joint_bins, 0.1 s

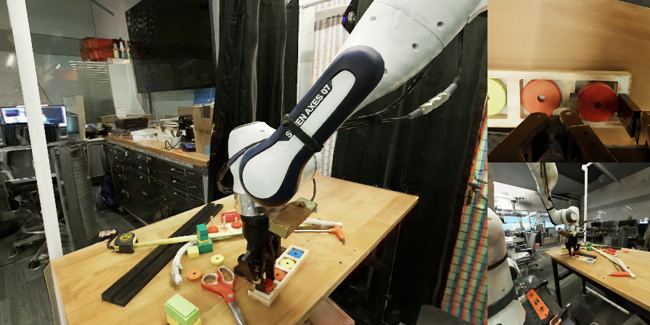R joints 8 6 6 -137 0 135 4, 450 119 29, -13 -2 -99, -17 99 0, 35. Camera 133 473 423, 70 -66 -25, -69 -72 -3

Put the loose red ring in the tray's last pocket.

128 128 128 128 128 128 128 16
